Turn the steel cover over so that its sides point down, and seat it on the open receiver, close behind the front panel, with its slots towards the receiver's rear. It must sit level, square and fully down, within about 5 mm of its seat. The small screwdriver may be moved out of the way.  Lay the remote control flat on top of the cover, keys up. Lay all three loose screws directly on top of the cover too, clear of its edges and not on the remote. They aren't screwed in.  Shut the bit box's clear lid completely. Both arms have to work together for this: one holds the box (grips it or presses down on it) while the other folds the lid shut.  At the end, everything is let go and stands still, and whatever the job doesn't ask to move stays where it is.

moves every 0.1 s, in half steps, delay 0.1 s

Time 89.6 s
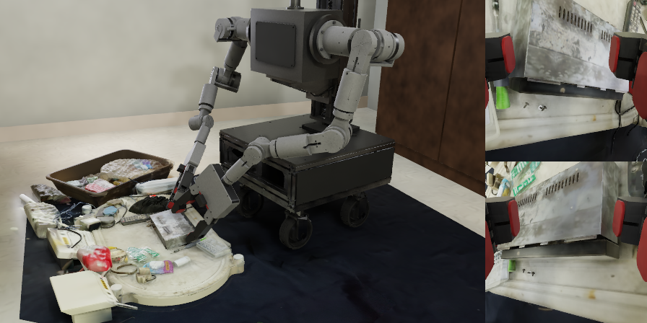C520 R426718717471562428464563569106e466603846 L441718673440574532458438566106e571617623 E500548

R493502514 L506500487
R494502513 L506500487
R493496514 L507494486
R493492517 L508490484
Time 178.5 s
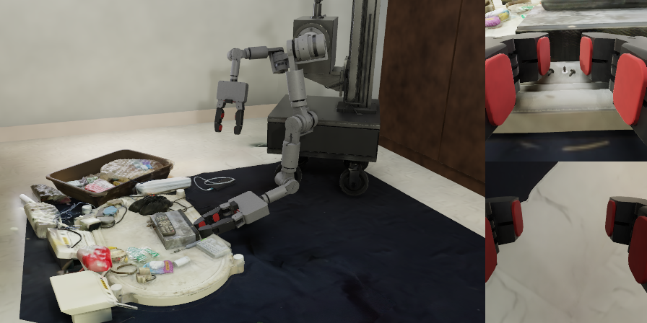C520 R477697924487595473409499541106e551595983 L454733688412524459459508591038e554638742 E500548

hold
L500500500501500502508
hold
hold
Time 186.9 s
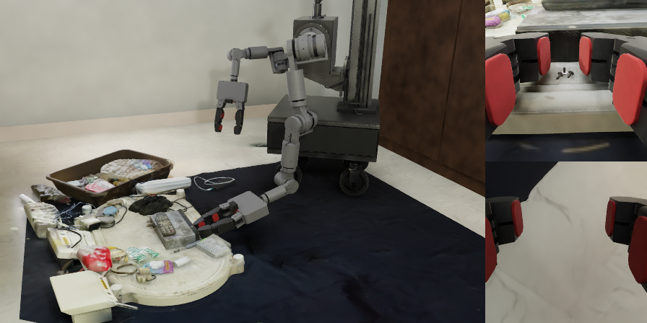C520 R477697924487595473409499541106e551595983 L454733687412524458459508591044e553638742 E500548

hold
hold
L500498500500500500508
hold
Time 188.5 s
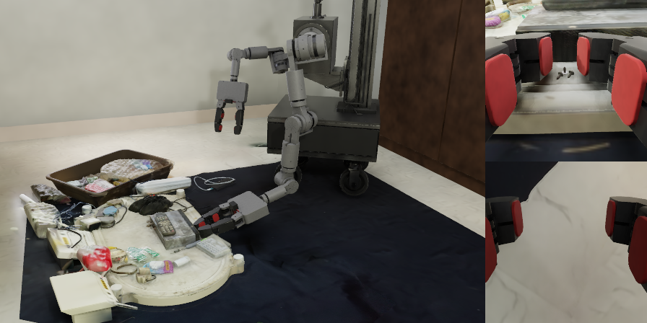C520 R477697924487595473409499541106e551595983 L454733687412524458459508591044e553638742 E500548

hold
hold
L500500500500500500506
L500500500500500500505
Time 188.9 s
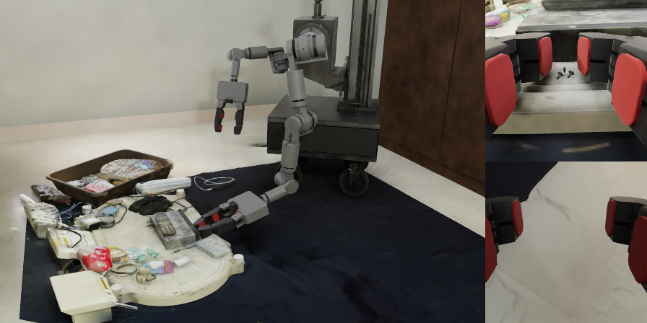C520 R477697924487595473409499541106e551595983 L454733687412524458459508591044e553638742 E500548

hold
hold
L500500500500500500506
L500500500500500500505
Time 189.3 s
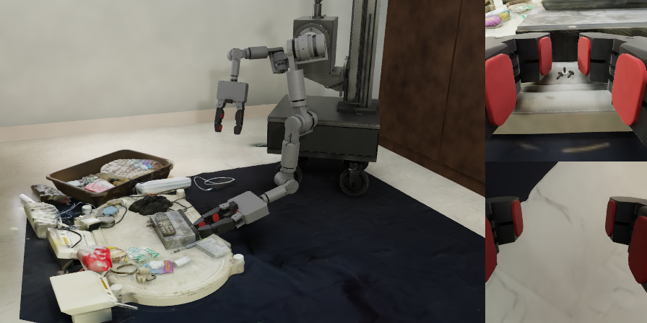C520 R477697924487595473409499541106e551595983 L454733687412524458459508591045e553638742 E500548

hold
hold
L500498500500500500507
hold
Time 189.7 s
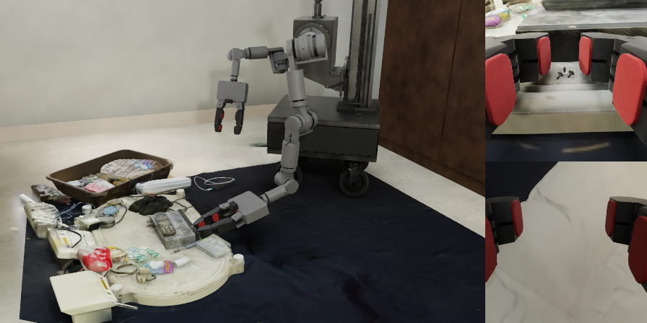C520 R477697924487595473409499541106e551595983 L454733687412524458459508591044e553638742 E500548

hold
hold
L500500500500500500509
hold
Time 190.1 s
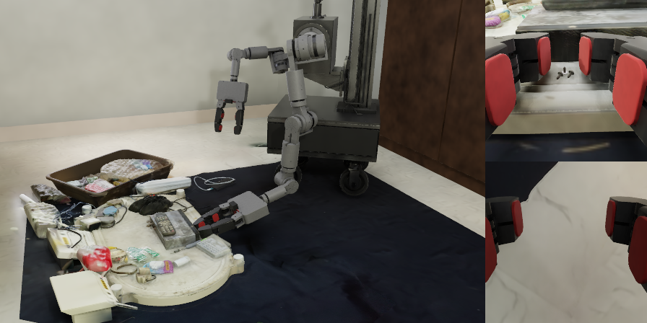C520 R477697924487595473409499541106e551595983 L454733687412524458459508591044e553638742 E500548

hold
hold
L500500500500500500509
hold
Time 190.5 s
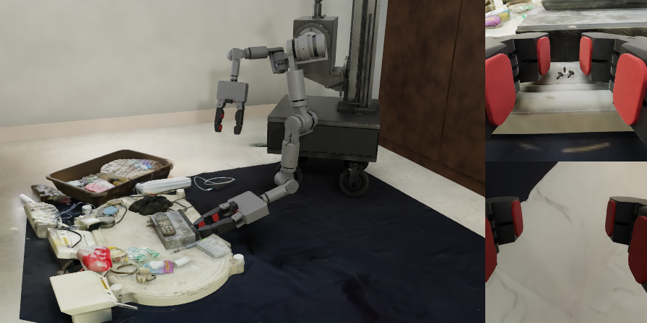C520 R477697924487595473409499541106e551595983 L454733687412524458459508591044e553638742 E500548

hold
hold
L500500500500500500508
hold
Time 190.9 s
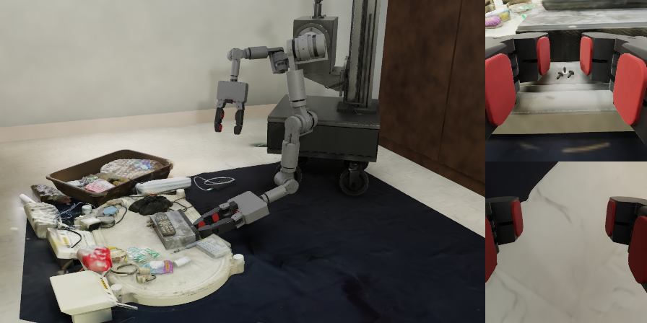C520 R477697924487595473409499541106e551595983 L454733687412524458459508591043e553638742 E500548

hold
L500498500500500500506
L500498500500500500506
hold
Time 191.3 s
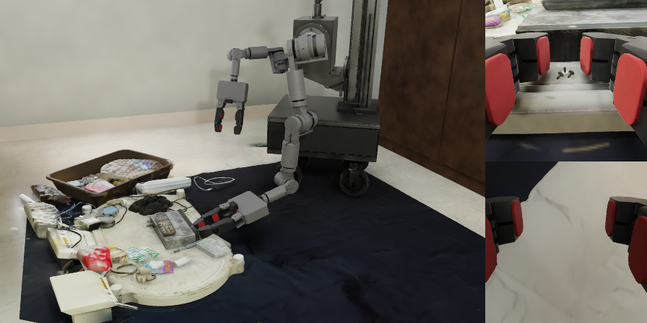C520 R477697924487595473409499541106e551595983 L454734687412524458459508591041e553638742 E500548

hold
L500500500500500500506
L500500500500500500505
L500498500
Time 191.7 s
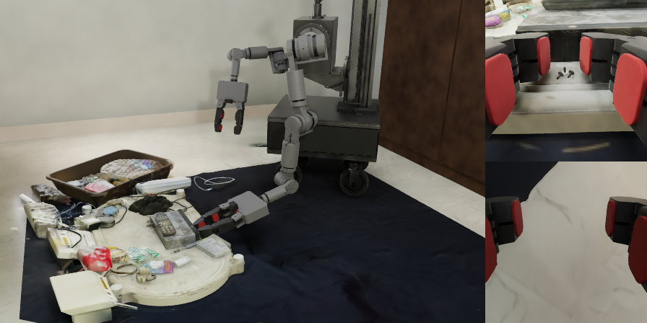C520 R477697924487595473409499541106e551595983 L454734687412524458459508591041e553638742 E500548

L500498500
L500498500500500500507
hold
hold
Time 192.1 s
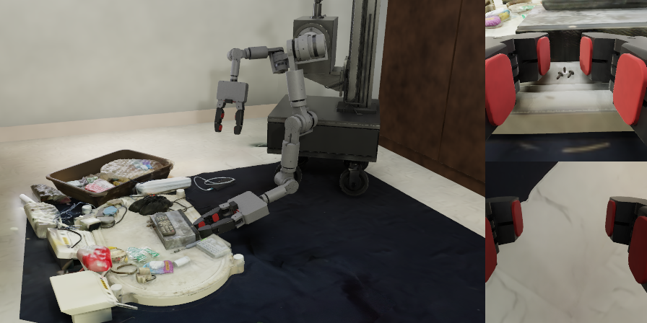C520 R477697924487595473409499541106e551595983 L454733687412524458459508591039e553638742 E500548

hold
L498498501500500500509
hold
hold
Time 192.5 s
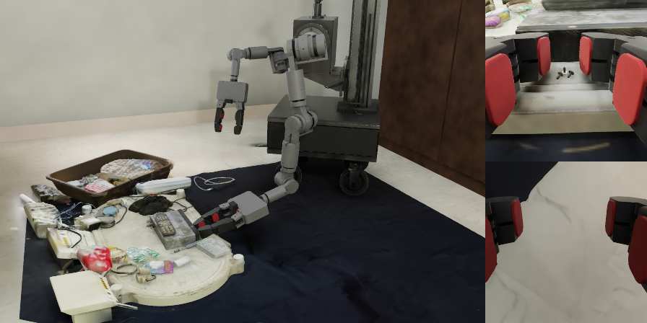C520 R477697924487595473409499541106e551595983 L454733687412524458459508591033e553638742 E500548

L500500500500500500505
L500500500500500500506
hold
hold
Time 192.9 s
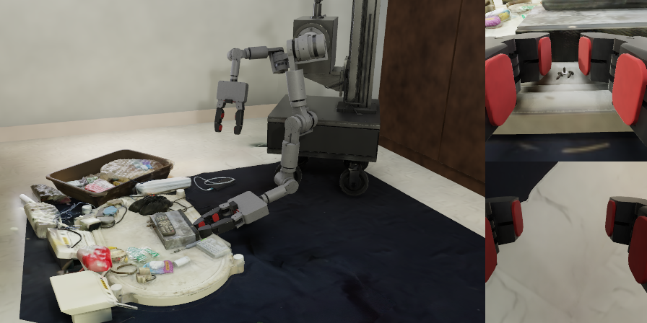C520 R477697924487595473409499541106e551595983 L454733687412524458459508591031e553638742 E500548

L500500500500500500507
L500500500500500500506
hold
hold
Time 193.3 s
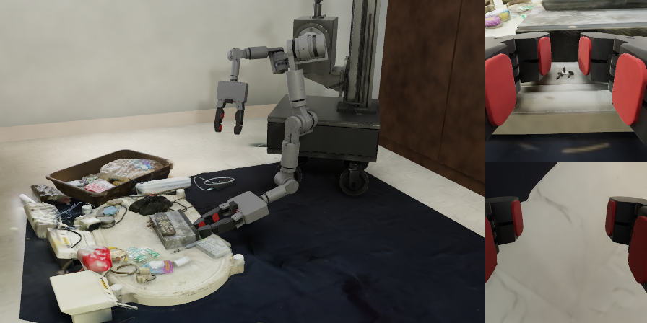C520 R477697924487595473409499541106e551595983 L454733687412524458459508591031e553638742 E500548

L500500500500500500507
L500498500500500500505
hold
hold
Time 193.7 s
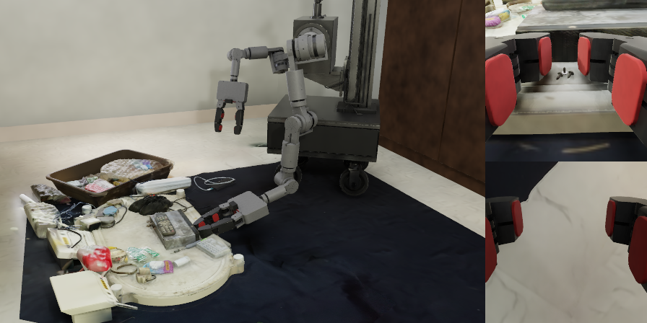C520 R477697924487595473409499541106e551595983 L454733687412524458459508591032e553638742 E500548

L500500500500500500506
L500500500500500500506
hold
hold
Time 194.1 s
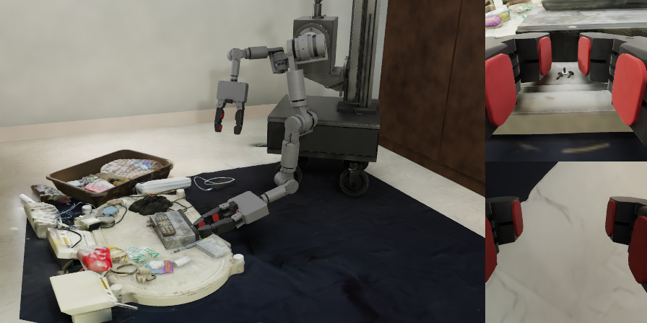C520 R477697924487595473409499541106e551595983 L454733687412524458459508591031e553638742 E500548

L500500500500500500505
hold
hold
hold
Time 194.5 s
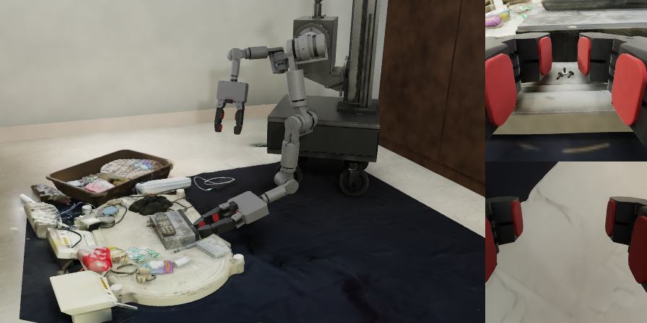C520 R477697924487595473409499541106e551595983 L454733687412524458459508591030e553638742 E500548

L500498500500500500506
L500498500500500500505
hold
hold
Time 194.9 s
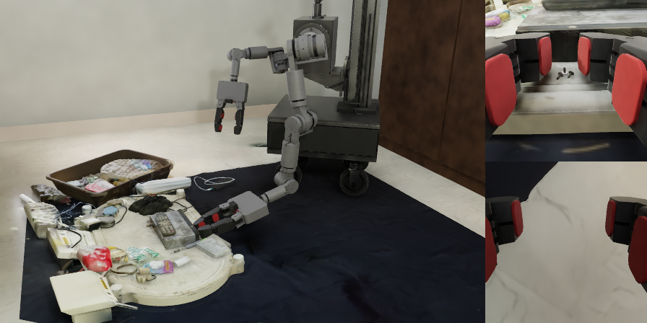C520 R477697924487595473409499541106e551595983 L454733687412524458459508591030e553638742 E500548

L500500500500500500506
hold
hold
hold
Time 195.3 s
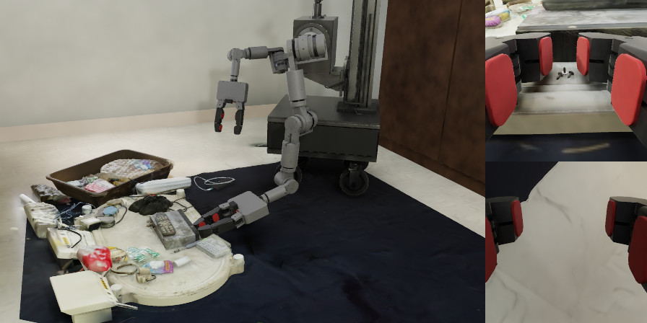C520 R477697924487595473409499541106e551595983 L454733687412524458459508591029e553638742 E500548

L500498500500500500511
hold
hold
hold
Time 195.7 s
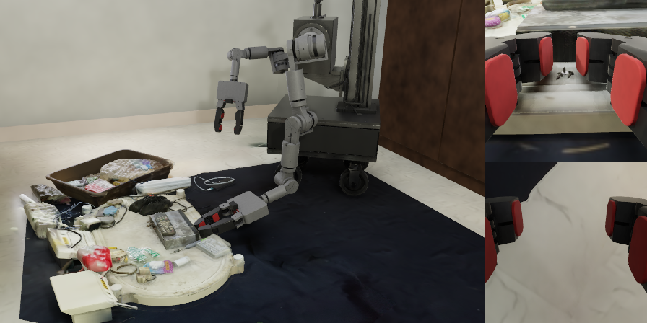C520 R477697924487595473409499541106e551595983 L454733687412524458459508591031e553638742 E500548

L500500500500500500509
hold
hold
hold
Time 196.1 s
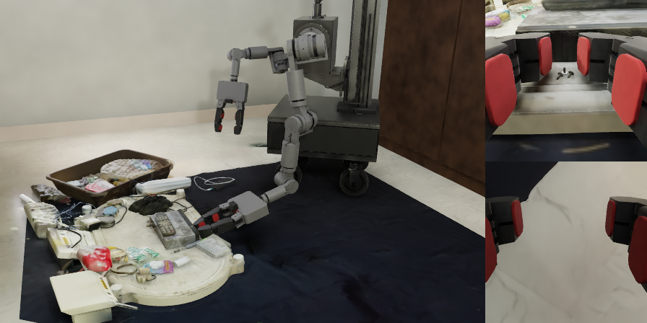C520 R477697924487595473409499541106e551595983 L454733687412524458459508591031e553638742 E500548

L500500500500500500507
hold
hold
hold
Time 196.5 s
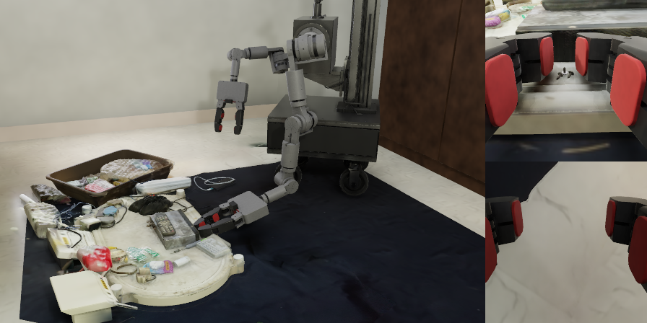C520 R477697924487595473409499541106e551595983 L454733687412524458459508591034e553638742 E500548

L500498500500500500506
hold
hold
hold
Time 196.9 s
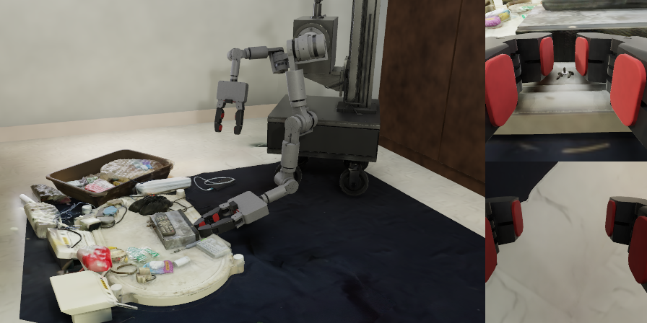C520 R477697924487595473409499541106e551595983 L454733687412524458459508591032e553638742 E500548

L500500500500500500507
hold
hold
hold
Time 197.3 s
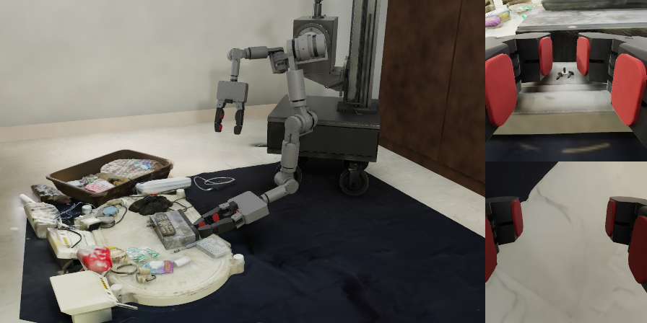C520 R477697924487595473409499541106e551595983 L454733687412524458459508591029e553638742 E500548

L500500500500500500510
hold
hold
hold
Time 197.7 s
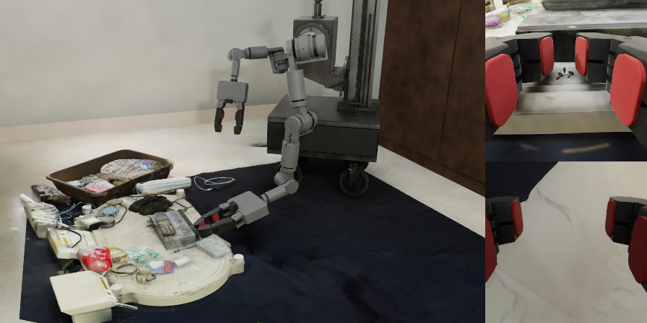C520 R477697924487595473409499541106e551595983 L454733687412524458459508591033e553638742 E500548

L500498500500500500507
hold
hold
L500500500500500500505
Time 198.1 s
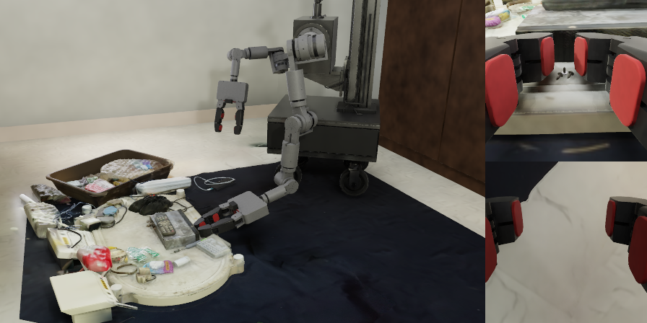C520 R477697924487595473409499541106e551595983 L454733687412524458459508591033e553638742 E500548

L500500500500500500507
hold
hold
L500500500500500500505
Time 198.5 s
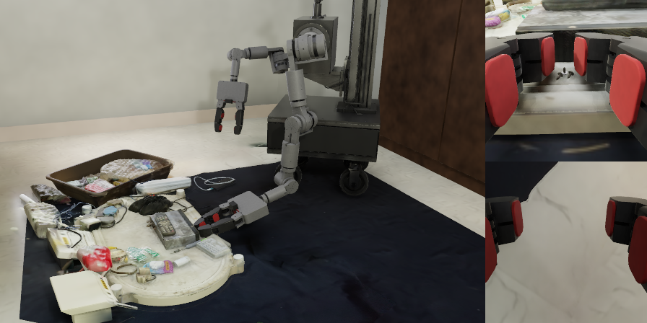C520 R477697924487595473409499541106e551595983 L454733687412524458459508591035e553638742 E500548

L500498500500500500507
hold
hold
L500500500500500500505
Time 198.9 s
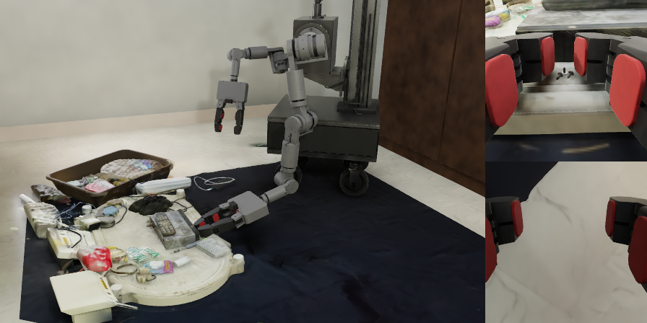C520 R477697924487595473409499541106e551595983 L454733687412524458459508591036e553638742 E500548

L500500500500500500506
hold
hold
L500500500500500500507
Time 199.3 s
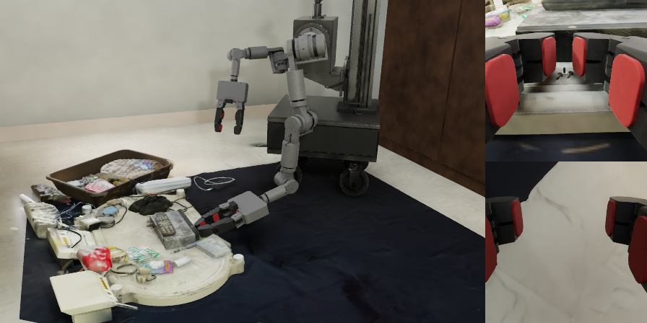C520 R477697924487595473409499541106e551595983 L454733687412524458459508591042e553638742 E500548

hold
hold
hold
L500498500500500500508
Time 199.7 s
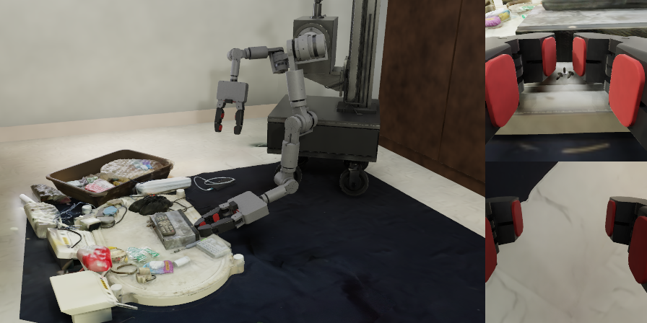C520 R477697924487595473409499541106e551595983 L454733687412524458459508591042e553638742 E500548

hold
hold
hold
L500498500500500500508
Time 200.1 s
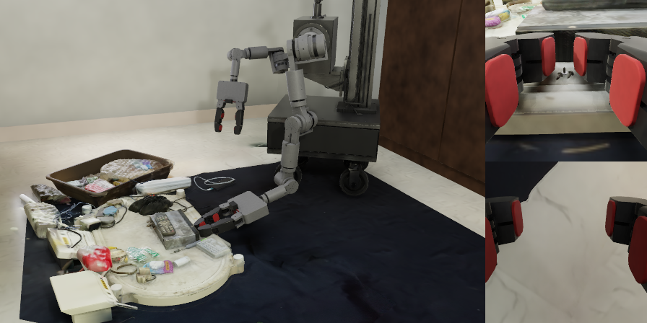C520 R477697924487595473409499541106e551595983 L454733687412524458459508591044e553638742 E500548

L500498500500500500467
L500500500500500500463
hold
hold
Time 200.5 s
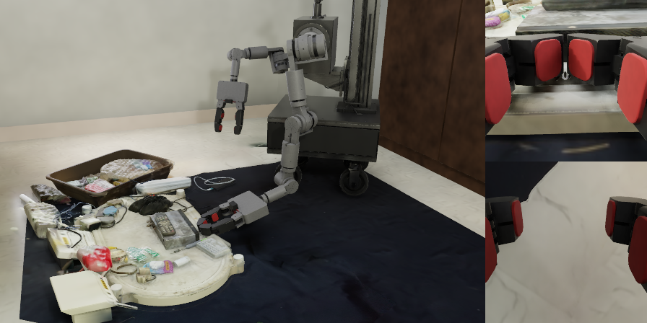C520 R477697924487595473409499541106e551595983 L454733687412524458459508591002e553638742 E500548

hold
hold
hold
hold
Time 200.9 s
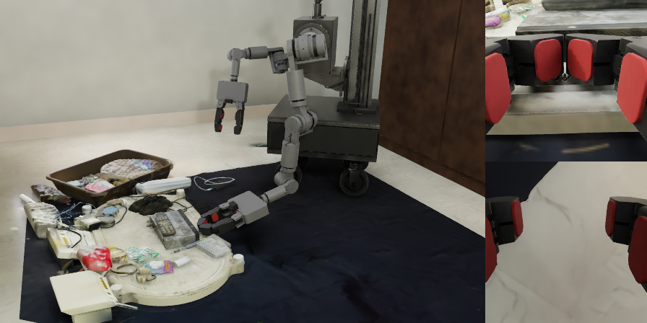C520 R477697924487595473409499541106e551595983 L454733687412524458459508591002e553637742 E500548

L500494500
L500490500
L500488500
L502486499
L504486501
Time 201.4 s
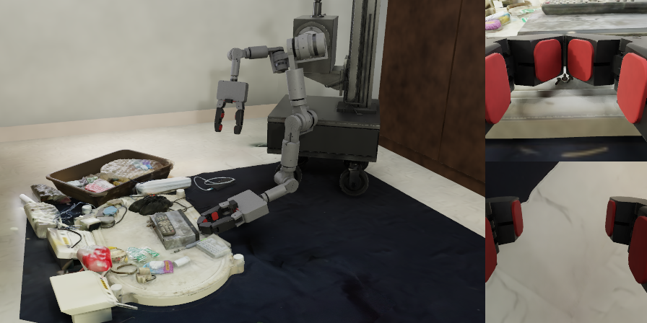C520 R477697923487595473409499541106e551594983 L454731688412524458459508591002e553636742 E500548

L502486501
L501492502
L500496500
R501506502
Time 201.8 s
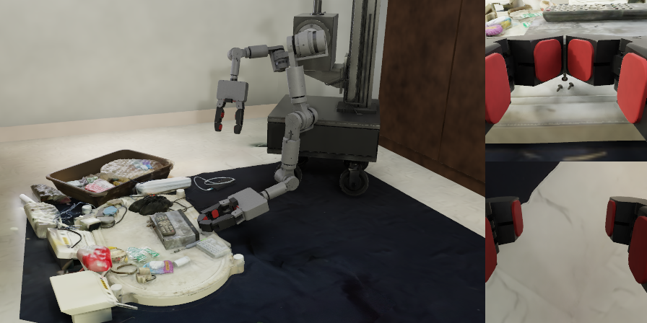C520 R477696923487595472409500541106e552592982 L454729688412524459459508591002e553634742 E500548

R501506502
hold
hold
hold
